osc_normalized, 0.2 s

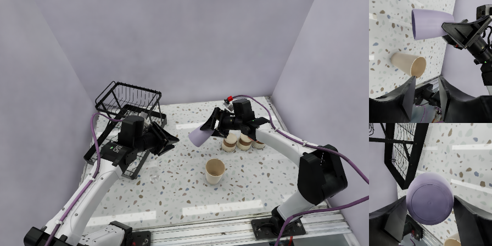R 383 -73 201, 52 66 -53, 4 -65 -76, 67. L 283 83 279, 56 -61 -56, 18 -56 80, 34. Camera -108 56 873, 63 -3 -78, -9 -100 -3

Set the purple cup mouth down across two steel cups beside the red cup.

[0.016, -0.137, -0.025, -0.179, -0.037, -0.031, 0.40, -0.042, -0.078, -0.058, 0.160, 0.052, 0.013, 0.23]
